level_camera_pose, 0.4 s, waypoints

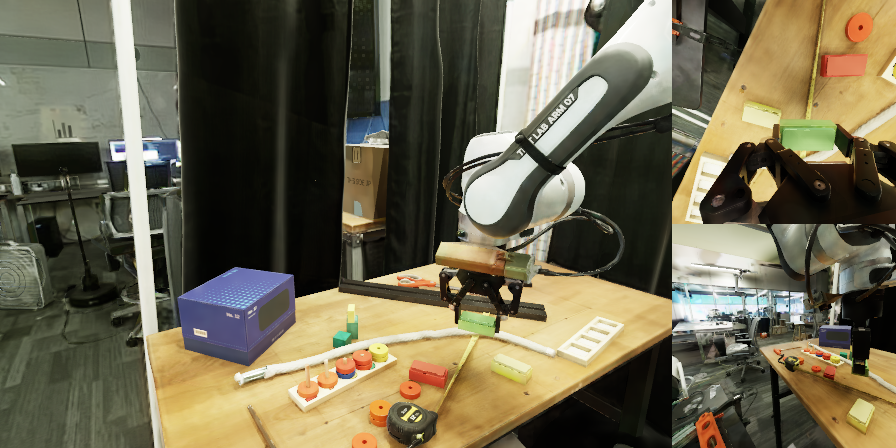R 253 354 645, 2 100 5, -87 -1 49, 63. Camera 448, -1 24 97, 100 3 0
R563589411502600505413499549063

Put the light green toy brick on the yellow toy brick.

R576591406504599510425496566023
